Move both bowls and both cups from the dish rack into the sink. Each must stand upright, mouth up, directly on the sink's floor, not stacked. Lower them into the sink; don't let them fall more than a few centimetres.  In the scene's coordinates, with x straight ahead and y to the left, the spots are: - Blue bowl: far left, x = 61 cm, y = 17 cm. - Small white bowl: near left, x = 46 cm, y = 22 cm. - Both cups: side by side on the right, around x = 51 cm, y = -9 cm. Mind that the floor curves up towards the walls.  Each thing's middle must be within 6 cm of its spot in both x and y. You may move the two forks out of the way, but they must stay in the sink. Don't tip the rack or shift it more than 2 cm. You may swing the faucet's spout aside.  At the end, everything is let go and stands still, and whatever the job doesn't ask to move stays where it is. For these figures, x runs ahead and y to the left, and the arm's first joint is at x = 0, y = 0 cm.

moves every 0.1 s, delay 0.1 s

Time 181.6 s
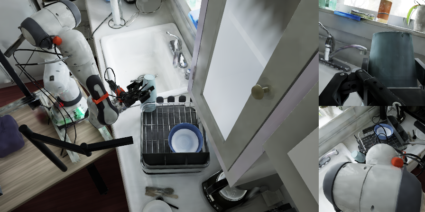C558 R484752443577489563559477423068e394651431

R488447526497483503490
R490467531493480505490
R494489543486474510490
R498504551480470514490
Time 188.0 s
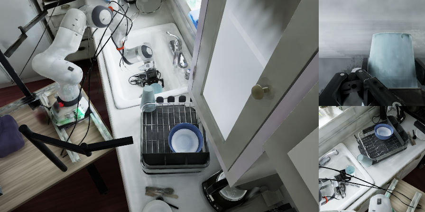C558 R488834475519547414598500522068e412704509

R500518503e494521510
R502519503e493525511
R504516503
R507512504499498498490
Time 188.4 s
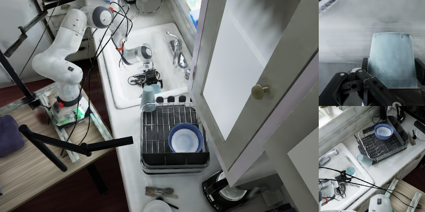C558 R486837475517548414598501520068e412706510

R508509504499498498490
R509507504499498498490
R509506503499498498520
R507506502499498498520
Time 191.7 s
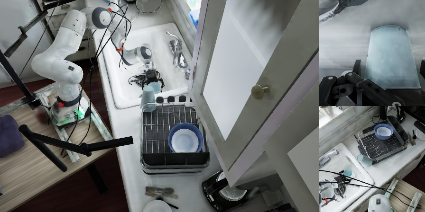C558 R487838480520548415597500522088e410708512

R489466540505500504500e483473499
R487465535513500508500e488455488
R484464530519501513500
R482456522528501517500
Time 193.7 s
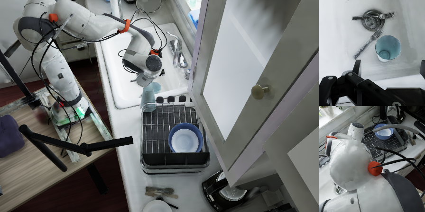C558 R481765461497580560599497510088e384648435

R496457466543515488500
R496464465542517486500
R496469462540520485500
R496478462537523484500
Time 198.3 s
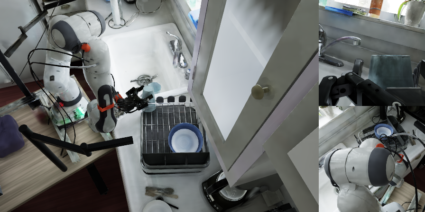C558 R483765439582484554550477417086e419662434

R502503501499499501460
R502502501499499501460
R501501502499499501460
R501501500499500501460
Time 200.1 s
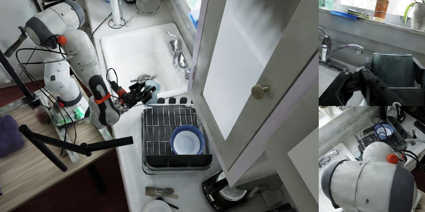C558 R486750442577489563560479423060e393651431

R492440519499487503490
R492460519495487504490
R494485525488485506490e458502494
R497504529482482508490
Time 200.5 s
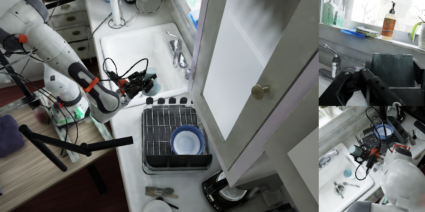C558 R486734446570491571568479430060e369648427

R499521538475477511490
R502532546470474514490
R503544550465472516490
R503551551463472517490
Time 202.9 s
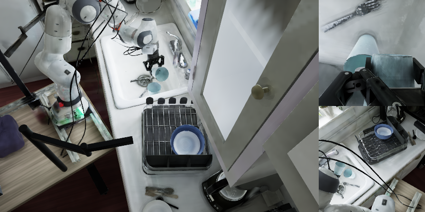C558 R490811504517592464586504551060e408669484

R522545513466480474490
R523542508466480474490
R523538503471481478490
R522535500475483482490e482566548
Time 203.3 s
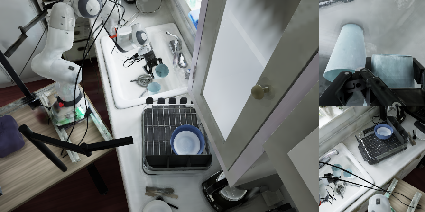C558 R494823506544570444578502563060e404685503

R519539496482487488490e494560534
R516545493488491493490
R512541494493494496490
R509536496495495499490
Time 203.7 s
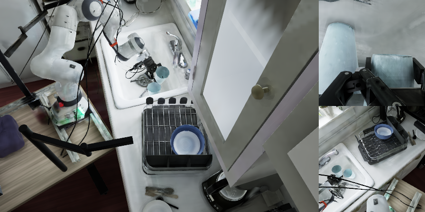C558 R497833503554557438574502567060e401699513

R506525500496495500490
R504517503498495501490
R502512504498495502490
R500509503498495502490
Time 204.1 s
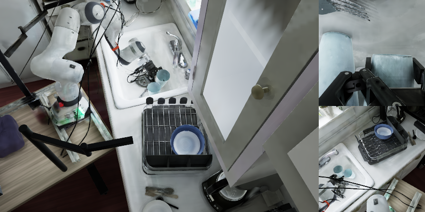C558 R499838502556555438573502568060e402705515

R499508502498495503490
R499509502498496503490
R498509501499497503490
R498508501499498503490
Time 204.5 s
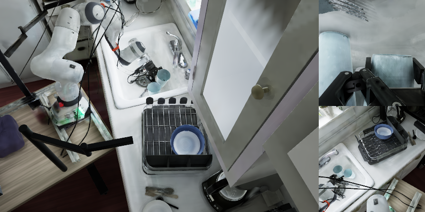C558 R499838502557554438572503569060e402706515

R498505501
R499502501
hold
hold
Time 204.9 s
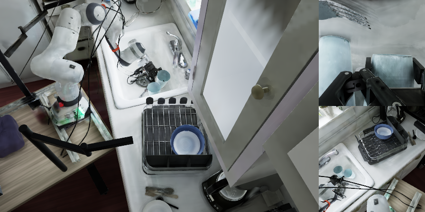C558 R499840503557555439571505570060e403706515

hold
hold
hold
hold
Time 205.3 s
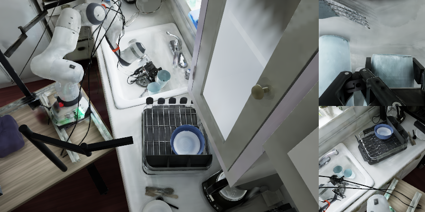C558 R499840503557555439571505571060e403706515

R498503500
R498506501
R497511502
R498515502
R498517502
R499517501
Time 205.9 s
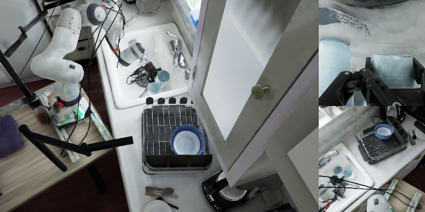C558 R498843504557556439570506571060e403708515

R500513501
R500509500
R501505500
R500503500501502498490
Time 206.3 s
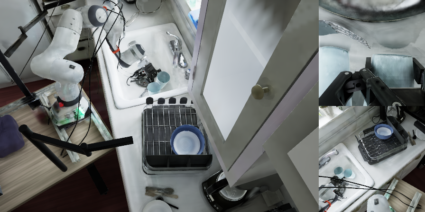C558 R498845504557556439569507572060e404710515

R500503500502502498529
R499503499501502498529
R499503499501502498529
R499502499501501498527
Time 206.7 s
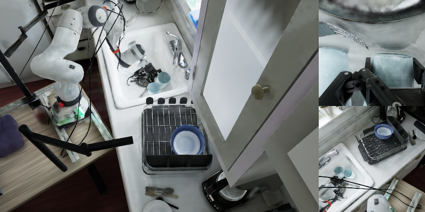C558 R498846504557556439570506571069e404710516

R499501500501501499519
R500500500500500499511
hold
hold
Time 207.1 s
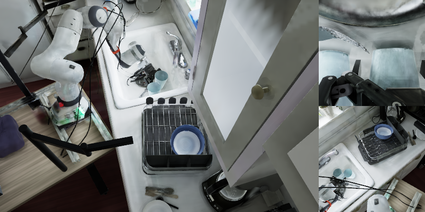C558 R498846504557556439571505570088e404711516

hold
hold
hold
hold
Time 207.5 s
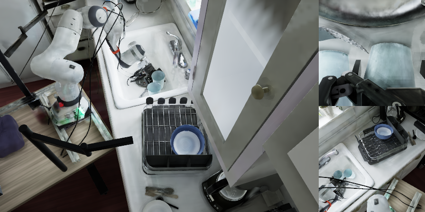C558 R498846504557555439571505571088e403711516

hold
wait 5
R495496503
R492492506
R483481515
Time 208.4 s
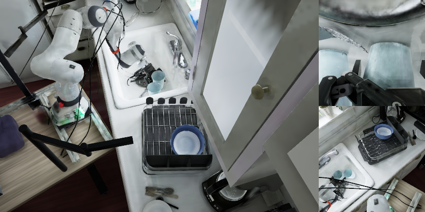C558 R498846504558555439570505571088e402711516

R476471522
R471463524502502504500
R469460522504504508500
R469460518509505518500
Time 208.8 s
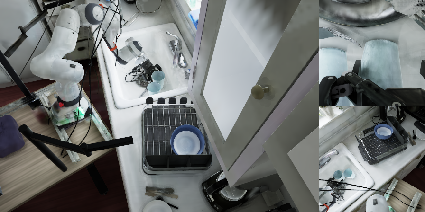C558 R493840513558557442570502571088e400705515

R470460515513506525500
R472453511520507532500
R473446510526507537500
R478436500529506537500
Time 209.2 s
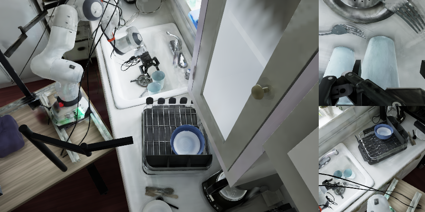C558 R486832519537577449574508566088e404689505

R481429490530505534500
R486423469529505530460
R488421453527506526460
R492422439524506521460
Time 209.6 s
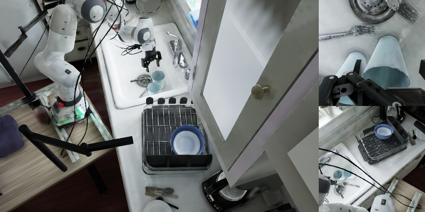C558 R485813514506596473578512561076e411670482

R493424430521506517460
R493428424518506514468
R492430423517506511478
R494434423515506508487
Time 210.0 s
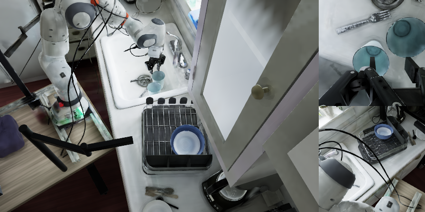C558 R488796495493599491582511556044e407658463

R497437421514506506500
R499441420513507503500
R502444419512508502500
R504449418511508500500
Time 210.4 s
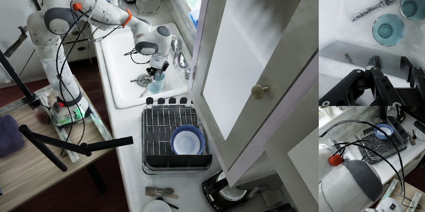C558 R491778466489599507588506548036e397651448

R505452418510508499500
R507459416508508498500
R509463415507508497500
R512471413505507497500
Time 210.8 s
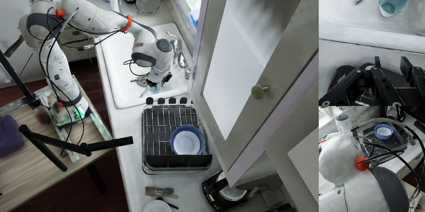C558 R493767439494599516593499537036e391649440

R513477411504507497500
R514484410502507497500
R516490408501506497500
R518498407498505498500
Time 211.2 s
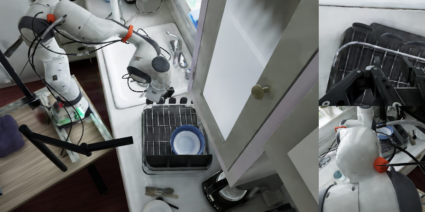C558 R496762411503598518596492527036e392649436

R521503406497504499500
R525507407494503500500
R529510407493501501500
R530511418492499503500
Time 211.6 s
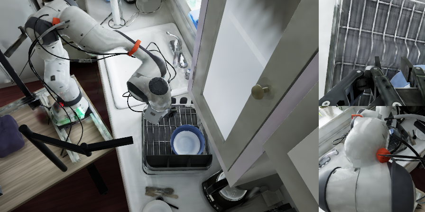C558 R500763383507599514597490520036e402653434

R530512427492498504500
R524511447494497505500e546527488
R519508463497497505500e535522488
R512503479499497504500
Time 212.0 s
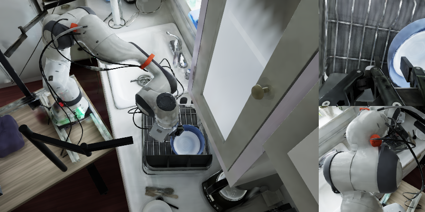C558 R506767365506600505598493520036e414659432

R506499489501497503500
R503496496501497502500
R501495499502497502500
R500495500502497502500
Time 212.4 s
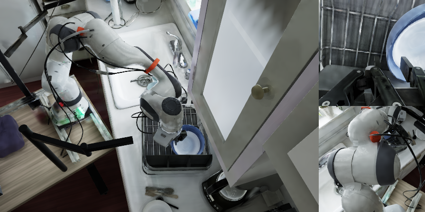C558 R508767362505600504598495520036e418661431

R499495500502497502500
R499496499502497501500
R499498498
hold
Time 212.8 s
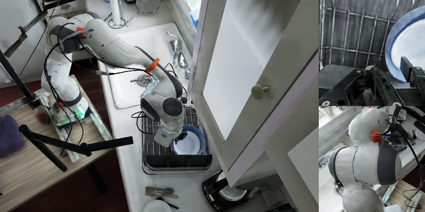C558 R508766362504600506597495523036e418662430

hold
hold
hold
hold
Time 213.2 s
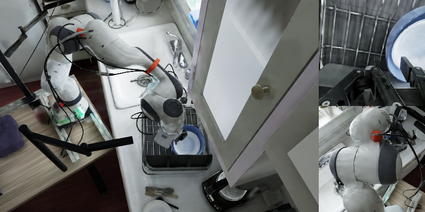C558 R508766362503600507597495523036e418662430

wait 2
R500505501496500500500
R500510501494499500500
R501520502492499500500
R501530503492500499500
R500534502493501499500
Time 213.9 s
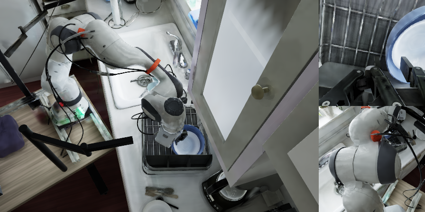C558 R509770362503600503597496526036e419663430

R498533501495501500500
R498522500496502500500
R499511500497502499500
R500504501498502498500
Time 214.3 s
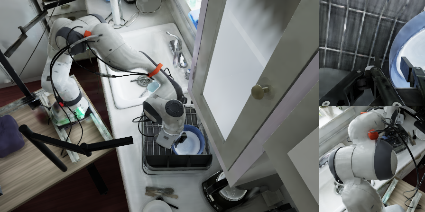C558 R508777362501600500596499527036e422664431

R500500501498502498500
R500500502498502498465
R500500502498502498465
R499500503499502498467
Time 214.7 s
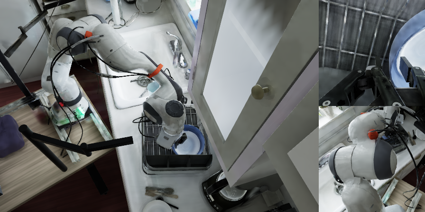C558 R509778362502600499597498526024e422664431

R497500503499502499476
R497498503500501499485
R497497502500500500494
R496499500500500500495
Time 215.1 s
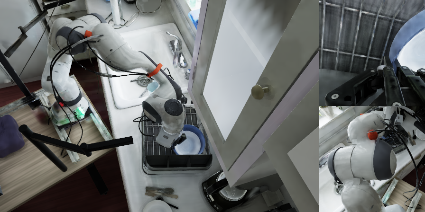C558 R510777363504600498597496525005e422664432

R495502499500500501495
R496503498
R497503499
R497503499
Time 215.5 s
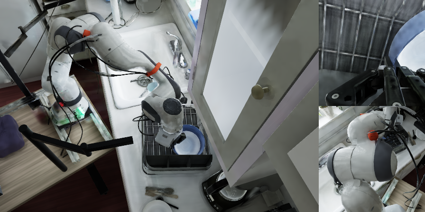C558 R509777363504600498597496525005e421663432

R497503499
R496497500
R496490501
R492476505
R489462510
R484445520501499500496
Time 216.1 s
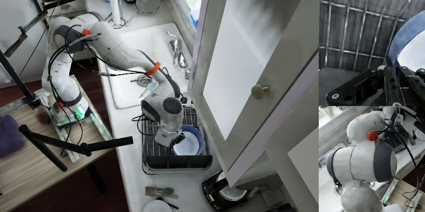C558 R506775362501600497597500525005e418661433

R481431528502497499496
R474427537501491500496
R467429543500484502496
R459433554497477506496
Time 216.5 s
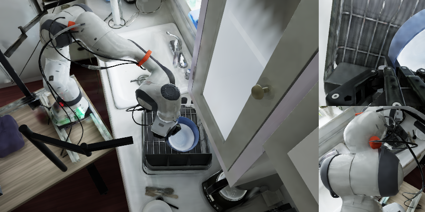C558 R500761368498600495595504531005e408656434

R455437563495471510496
R457440574493468512496
R462442581491466513496
R471450587491466511496
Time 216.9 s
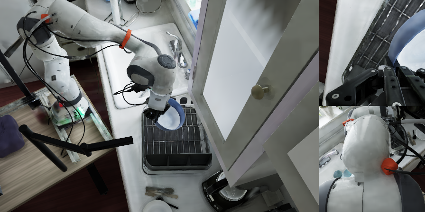C558 R486744388484598485577522559005e388649435

R478458590491466508496
R486476591495469504496
R491490591498470502496
R495507589502473500496
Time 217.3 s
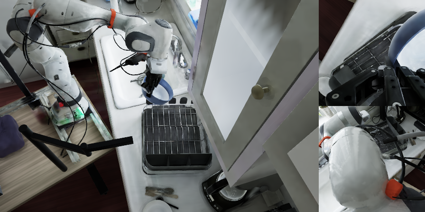C558 R482738416483594472552533579005e377647435

R497517587505475499496
R502526586508476498496
R504531587511477497496
R505535589513479496496
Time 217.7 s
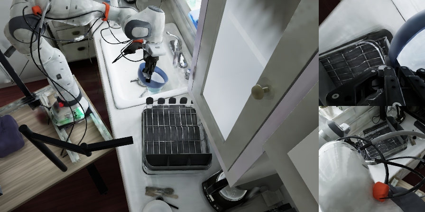C558 R481747441490595470531531590005e376647437

R506538590514480496496
R507541590515480496496
R507543590516481496496
R508545590516482496496
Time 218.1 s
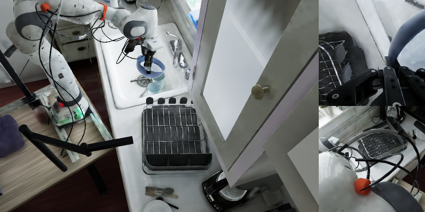C558 R481759463499597478515522596005e378647440

R509546589516482496496
R509547589515483495496
R509548588515483495496
R509551587515483494496
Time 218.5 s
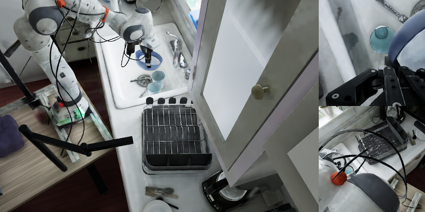C558 R481775488506599491498510600005e386648447

R509553586515483494496
R509556584515483493496
R509559582514483493496
R510562578514484492496
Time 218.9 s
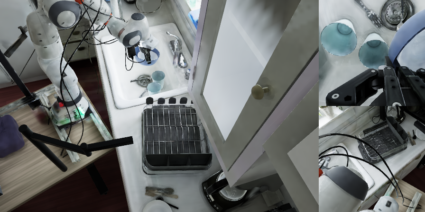C558 R479794513514599507478496597005e399654461

R512565576515485491496
R517563566514487491496
R522561556514490492496
R527557542510494494496
